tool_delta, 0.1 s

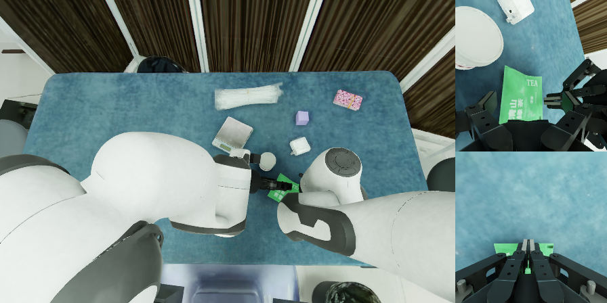R 221 811 167, 0 100 -2, -50 -2 -86, 1. L 147 797 210, 80 59 6, 58 -74 -34, 85. Camera 847, -2 93 38, 100 2 0

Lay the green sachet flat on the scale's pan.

R501495513502499500499 L500497508500500500500
